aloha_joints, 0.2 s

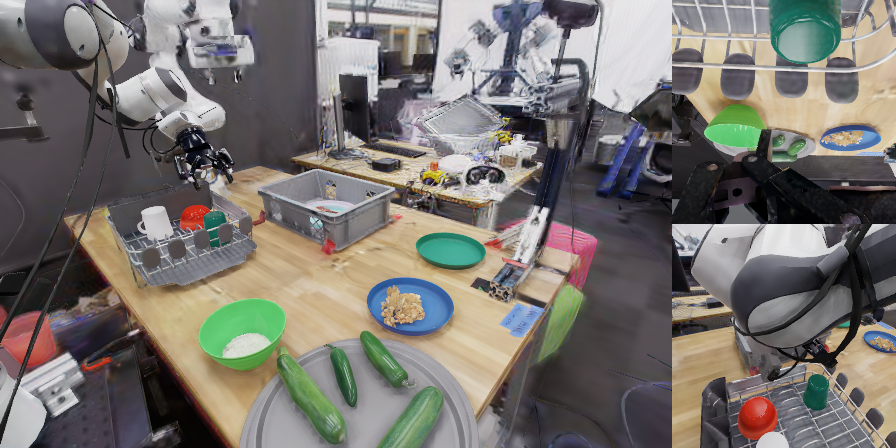R joints 44 43 11 -75 -35 83 143, 468 387 215, 6 -68 -73, 99 12 -2, 88. Camera 235 -523 502, 51 75 -43, 81 -58 -5
[0.773, 0.759, 0.193, -1.314, -0.605, 1.440, 2.489, 1.00]

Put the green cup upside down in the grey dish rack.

[0.774, 0.760, 0.192, -1.311, -0.604, 1.440, 2.495, 1.00]
